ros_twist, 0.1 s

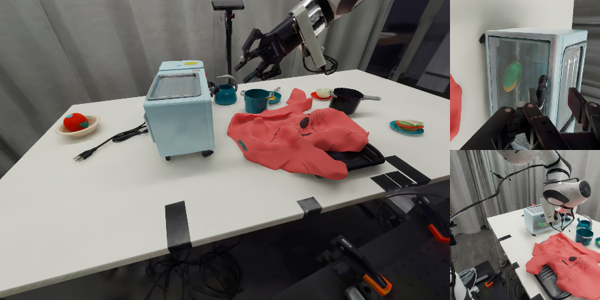R 615 137 245, 21 78 -58, 13 57 81, 40. Camera 138 385 399, 73 -28 -62, -39 -92 -4

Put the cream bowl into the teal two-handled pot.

twist: {linear: {x: 0.144, y: -0.330, z: -0.150}, angular: {x: -0.77, y: -0.01, z: -0.04}}
gripper: {position: 0.040}
